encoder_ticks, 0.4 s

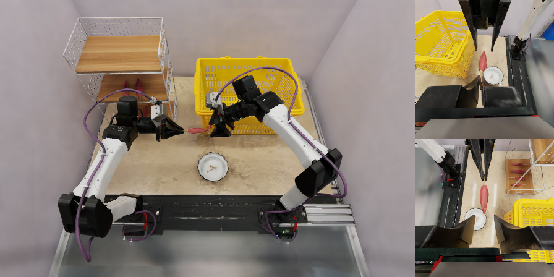R joints 33 92 94 -54 -49 -44, 260 -3 268, -8 85 -52, 100 9 -2, 51. L joints -8 66 57 -24 70 31, 251 114 269, 15 -97 -19, -99 -16 2, 4. Camera -162 17 957, 48 -1 -88, 0 -100 1
2423,3099,3117,1434,1489,1544,51,1957,2797,2691,1776,2842,2403,4

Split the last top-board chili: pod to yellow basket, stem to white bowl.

2449,3106,3114,1468,1507,1574,52,1957,2797,2696,1771,2840,2404,2
